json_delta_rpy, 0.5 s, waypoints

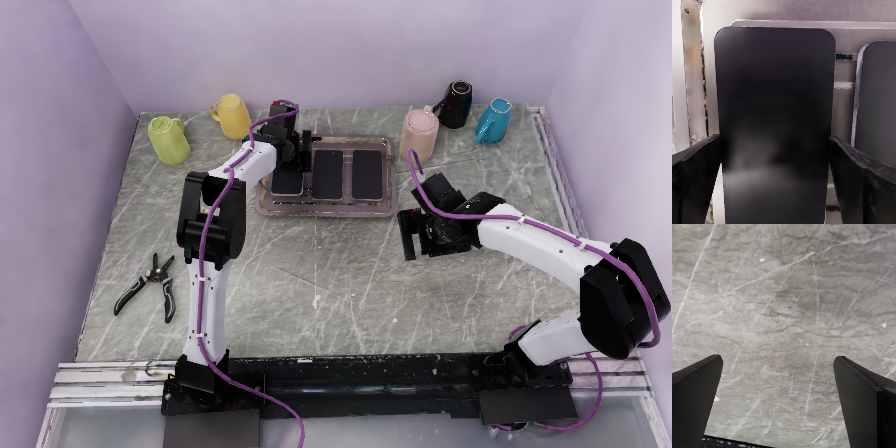R 247 -151 85, 40 10 -91, 12 -99 -6, 84. L 538 146 37, 62 -6 -78, -9 -100 1, 78. Camera -187 61 965, 51 -2 -86, -7 -100 -2

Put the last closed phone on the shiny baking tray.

{"right": {"position": {"x": 0.0, "y": 0.0, "z": -0.1}, "rotation": {"roll": -0.1, "pitch": 0.1, "yaw": 0.0}, "grip": 1.00}, "left": {"position": {"x": -2.5, "y": 0.5, "z": -13.0}, "rotation": {"roll": 0.6, "pitch": 1.5, "yaw": 0.0}, "grip": 0.43}}
